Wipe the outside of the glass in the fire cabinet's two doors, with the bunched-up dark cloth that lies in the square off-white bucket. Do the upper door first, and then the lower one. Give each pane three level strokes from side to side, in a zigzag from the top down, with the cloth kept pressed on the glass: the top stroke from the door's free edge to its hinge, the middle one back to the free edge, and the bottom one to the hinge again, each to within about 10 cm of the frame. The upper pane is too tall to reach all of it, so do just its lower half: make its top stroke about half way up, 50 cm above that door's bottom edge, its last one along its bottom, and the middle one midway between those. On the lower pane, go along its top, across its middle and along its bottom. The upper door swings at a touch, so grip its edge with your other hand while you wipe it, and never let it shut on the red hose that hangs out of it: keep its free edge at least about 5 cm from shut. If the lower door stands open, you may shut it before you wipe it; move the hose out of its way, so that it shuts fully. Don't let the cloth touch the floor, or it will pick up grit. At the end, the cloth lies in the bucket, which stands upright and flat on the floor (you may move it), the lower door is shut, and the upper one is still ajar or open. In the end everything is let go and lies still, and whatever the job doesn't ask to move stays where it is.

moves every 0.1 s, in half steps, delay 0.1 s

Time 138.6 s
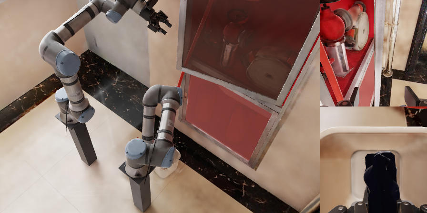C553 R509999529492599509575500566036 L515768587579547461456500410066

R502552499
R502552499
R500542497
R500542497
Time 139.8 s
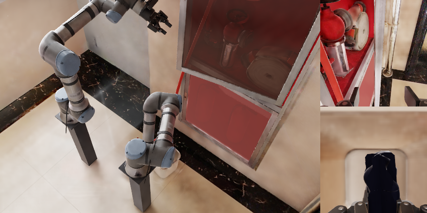C553 R509999530492599509575500566036 L515768587579547461456500410066

R500536497
R500534497
R500532497
R500530497
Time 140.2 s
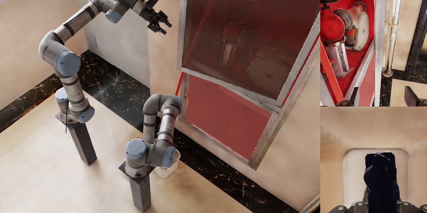C553 R509999530492599509575500566036 L515768587579547461456500410066

R499528496
R499526496
R499524496
R500522497
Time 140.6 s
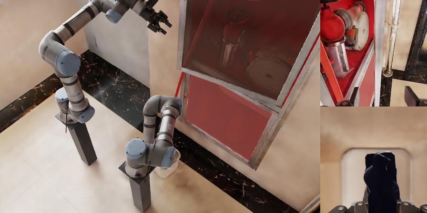C553 R509999530492599509575500566036 L515768587579547461456500410066

R500520497
R500518497
R500518497
R499516496
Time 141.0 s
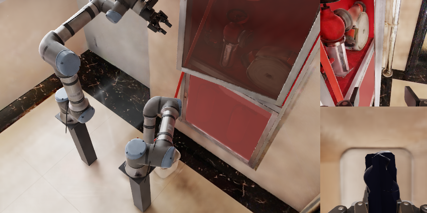C553 R509999530492599509575500566036 L515768587579547461456500410066

R499514496
R499514496
R499512496
R500512497
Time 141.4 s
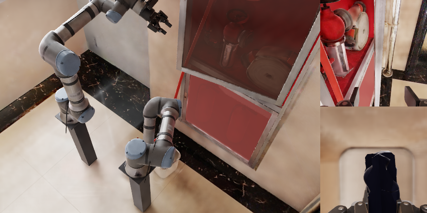C553 R509999530492599509575500566036 L515768587579547461456500410066

R500512497
R500512497
R500512497
R499510496
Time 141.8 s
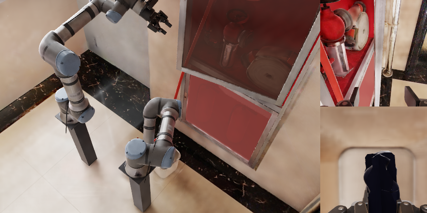C553 R509999530492599509575500566036 L515768587579547461456500410066

R499510496
R499510496
R499510496
R500510497
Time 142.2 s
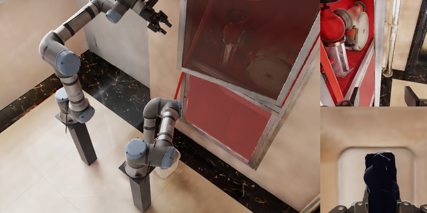C553 R509999530492599509575500566036 L515768587579547461456500410066

R500508497
R500506497
R499504496
R499504496
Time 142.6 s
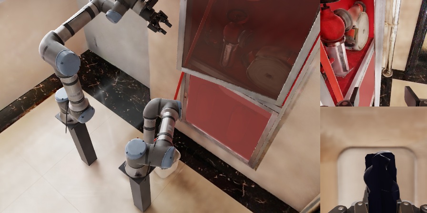C553 R509999530492599509575500566036 L515768587579547461456500410066

R499502496
hold
hold
hold
R501500502500500500514
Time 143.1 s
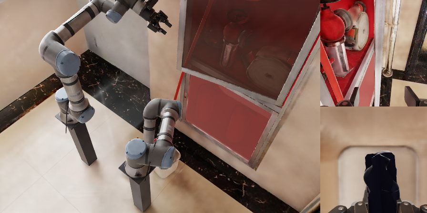C553 R509999529492599509575500566036 L515768587579547461456500410066

R501500502500500500513
R501500502500500500513
R501500502500500500513
R500500500500500500510
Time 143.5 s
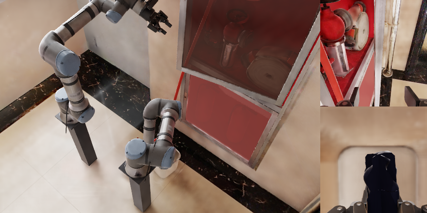C553 R509999529492599509575500566044 L515768587579547461456500410066

hold
hold
hold
hold
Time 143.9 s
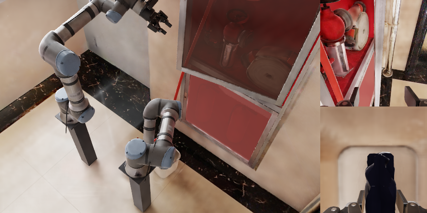C553 R509999529492599509575500566049 L515768587579547461456500410066

hold
hold
hold
R498500501500500500539
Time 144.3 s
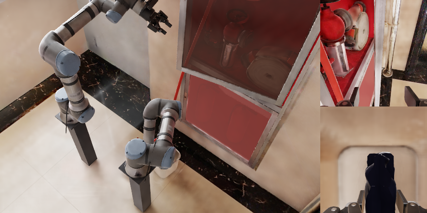C553 R509999529492599509575500566049 L515768587579547461456500410066

R500500500500500500539
R500500500500500500539
R500500500500500500538
R500500500500500500525
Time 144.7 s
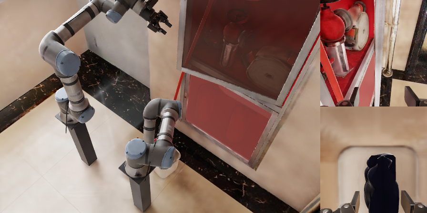C553 R509999529492599509575500566070 L515768587579547461456500410066

R500500500500500500510
hold
hold
hold
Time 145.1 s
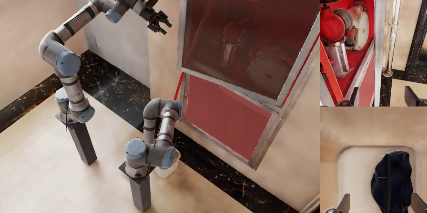C553 R509999529492599509575500566087 L515768587579547461456500410066

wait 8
R500488500
R500476500
R500464500
R500456503
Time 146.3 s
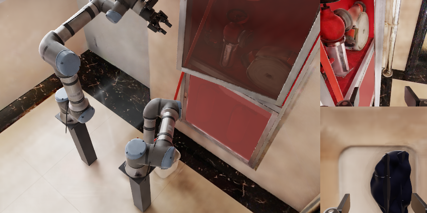C553 R509999529492599509575500566087 L515768587579547461456500410066

R500452503
R501450502
R501450502
R501450502
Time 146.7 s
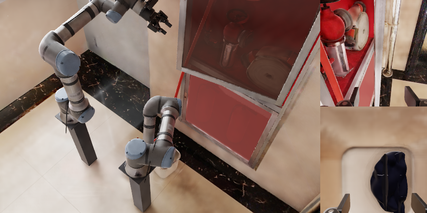C553 R509999529492599509575500566087 L515768587579547461456500410066

R500450500
R500448500
R500448500
R501448502
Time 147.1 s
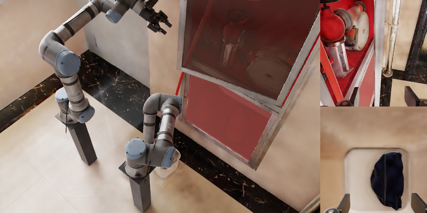C553 R509999529492599509575500566087 L515768587579547461456500410066

R501448502
R501450502
R501450502
R500450500
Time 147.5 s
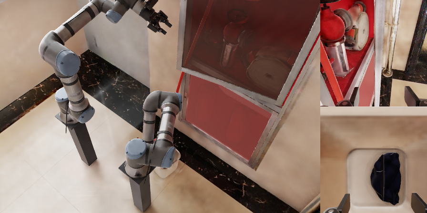C553 R509999529492599509575500566087 L515768587579547461456500410066

R500450500
R500450500
R500448500
R501448502
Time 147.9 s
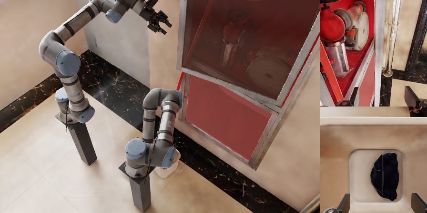C553 R509999529492599509575500566087 L515768587579547461456500410066

R501450502
R501450502
R501450502
R500450500
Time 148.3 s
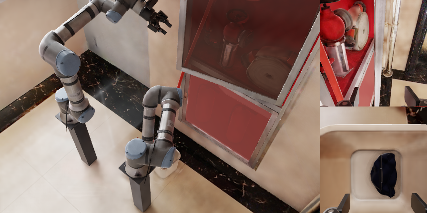C553 R509999529492599509575500566087 L515768587579547461456500410066

R500448500
R500448500
R500448500
R500450500
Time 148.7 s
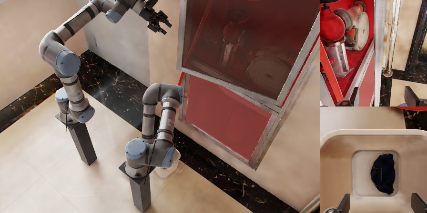C553 R509999529492599509575500566087 L515768587579547461456500410066

R500462500
R500474500
R500486500
R500492500
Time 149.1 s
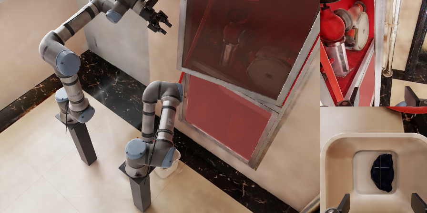C553 R509999529492599509575500566087 L515768587579547461456500410066

hold
hold
hold
hold
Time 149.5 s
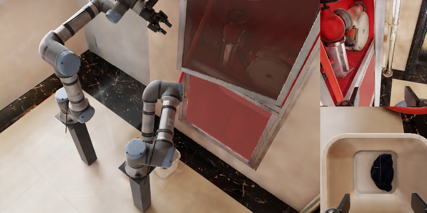C553 R509999529492599509575500566087 L515768587579547461456500410066

hold
hold
hold
hold
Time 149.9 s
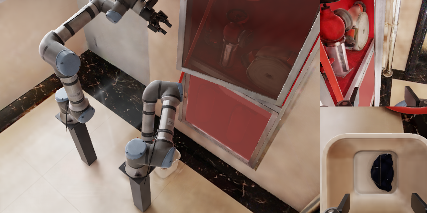C553 R509999529492599509575500566087 L515768587579547461456500410066

hold
hold
hold
hold
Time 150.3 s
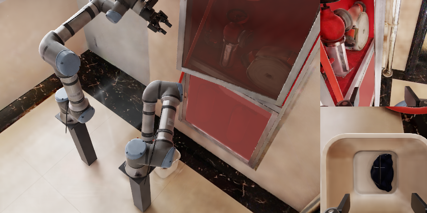C553 R509999529492599509575500566087 L515768587579547461456500410066

hold
hold
hold
hold
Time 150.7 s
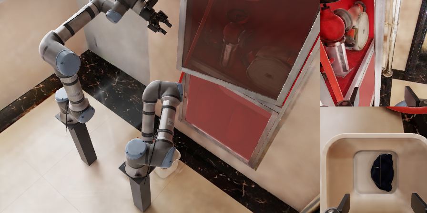C553 R509999529492599509575500566087 L515768587579547461456500410066

done
